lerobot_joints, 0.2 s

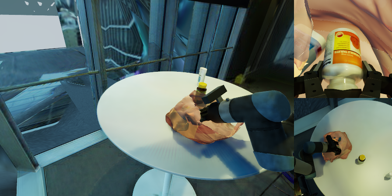R joints -193 -58 138 -220 -89 -16, 568 10 33, 76 -15 -63, -3 -98 20, 52. Camera 307 477 393, 68 -53 -50, -61 -80 2
{"j1.pos": -193.3, "j2.pos": -58.3, "j3.pos": 137.6, "j4.pos": -220.1, "j5.pos": -88.5, "j6.pos": -15.8, "grip.pos": 61}

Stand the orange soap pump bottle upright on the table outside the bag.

{"j1.pos": -193.2, "j2.pos": -60.2, "j3.pos": 138.2, "j4.pos": -217.5, "j5.pos": -88.7, "j6.pos": -15.9, "grip.pos": 14}
